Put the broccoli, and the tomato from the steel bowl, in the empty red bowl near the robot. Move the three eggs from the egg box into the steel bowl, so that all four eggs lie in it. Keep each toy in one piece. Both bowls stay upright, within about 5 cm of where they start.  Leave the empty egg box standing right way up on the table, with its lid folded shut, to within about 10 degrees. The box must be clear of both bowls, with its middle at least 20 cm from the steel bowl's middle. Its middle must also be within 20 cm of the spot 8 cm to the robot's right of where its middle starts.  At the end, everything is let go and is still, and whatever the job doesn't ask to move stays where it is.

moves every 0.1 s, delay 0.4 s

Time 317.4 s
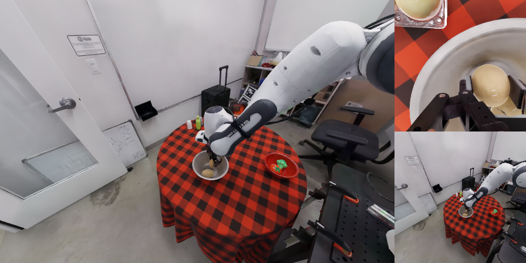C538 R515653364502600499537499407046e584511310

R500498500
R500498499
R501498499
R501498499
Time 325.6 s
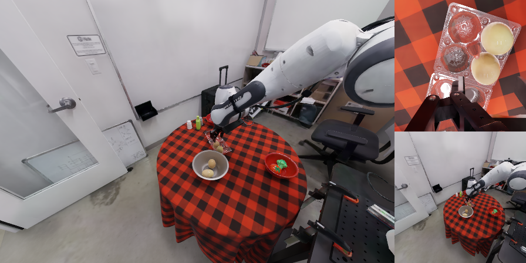C538 R526642401496600505419500441061e586515315

R493522507500500500500
R493518507
R493515506
R494515506
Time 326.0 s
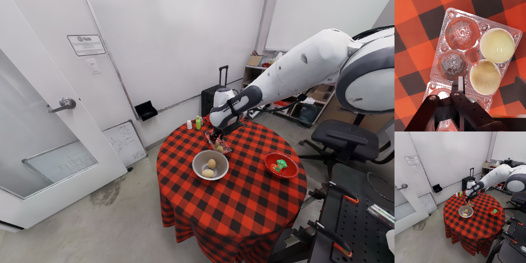C538 R526647400498600502419500441061e585519316

R495515505
R495516505
R495513504
R495510504
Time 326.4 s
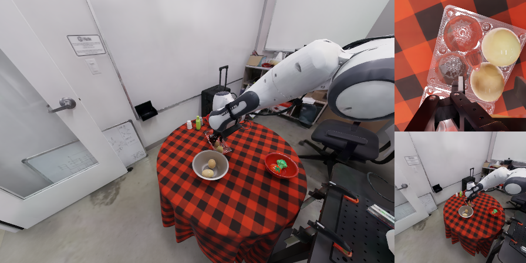C538 R526651401499600502419500441061e585523316

R495508504
R495506505
R496506505
R496506504
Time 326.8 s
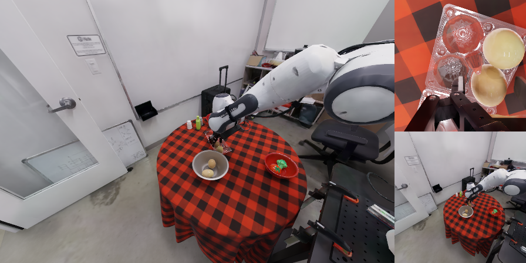C538 R526653401499600502420500441061e585524317

R497506503
R498505503
R499503502
hold
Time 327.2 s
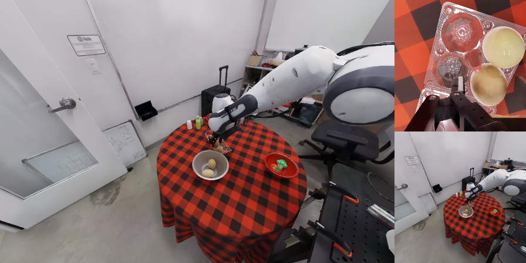C538 R525654401498600502419500441061e585525317

hold
hold
hold
hold
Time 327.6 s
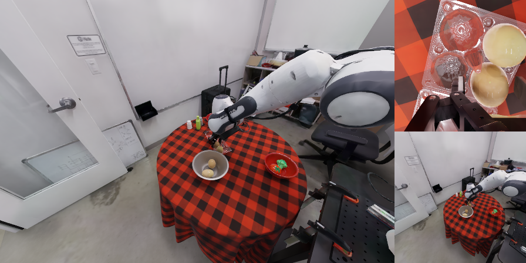C538 R525655402498600502419499441061e585527318

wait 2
R501499499500500500460
R500499499500500500460
R500499499500500500460
R501499499500500500460
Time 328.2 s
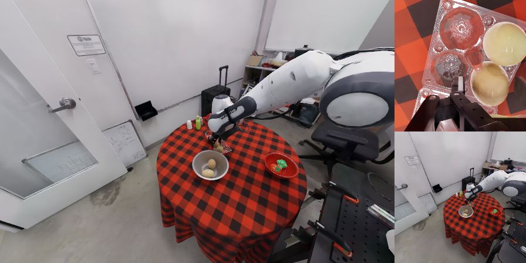C538 R525655402498600502419500441061e585527318

R501499499500500500460
R501499499500500500460
R501499499500500500460
hold
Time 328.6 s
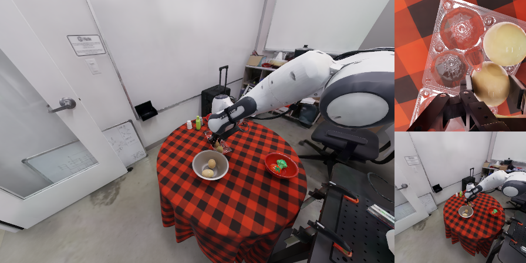C538 R525655402498600502419500441045e585527318

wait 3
R500487499
R500475500502500501490
R500455499503499502490
R500440498504499503490
R500436480503498503490
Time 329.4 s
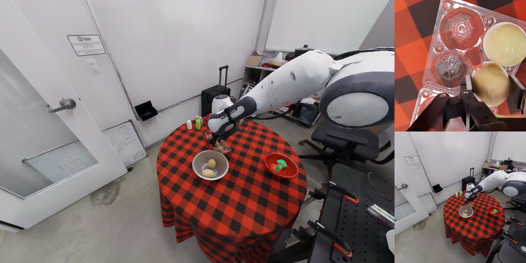C538 R525655402498600502419500441045e585527318

R501439464502497502490
R502458449501496501490
R502475443500496500490
R504488444
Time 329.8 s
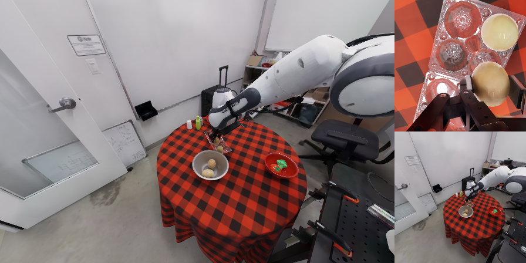C538 R524644403496600505419500441045e586519316

R504495447
R504497450500499499490
R503496452
R502495453500499500490
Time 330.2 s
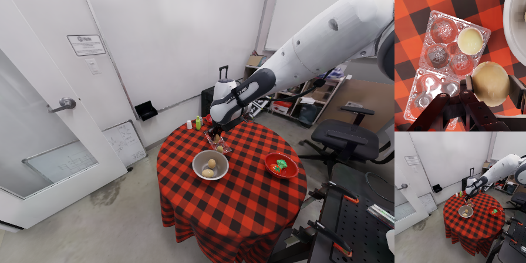C538 R521631389494600506422499438045e587502308

R501495454
R501495455500499500490
R501502457
R500508459500499499490
